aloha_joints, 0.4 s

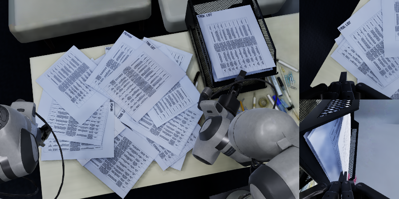R joints 18 4 -5 -165 -122 104 74, 451 -420 177, 73 -68 -12, 15 -1 99, 1. L joints 8 -16 -8 -153 -2 137 -26, 398 309 176, 0 0 -100, 46 -89 0, 0. Camera 145 4 1261, 27 -7 -96, -27 -96 0
[0.136, -0.279, -0.132, -2.675, -0.036, 2.387, -0.461, 0.00, 0.311, 0.073, -0.092, -2.879, -2.134, 1.813, 1.298, 0.02]

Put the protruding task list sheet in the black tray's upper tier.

[0.136, -0.279, -0.132, -2.675, -0.036, 2.387, -0.461, 0.00, 0.309, 0.089, -0.092, -2.871, -2.135, 1.818, 1.297, 0.00]
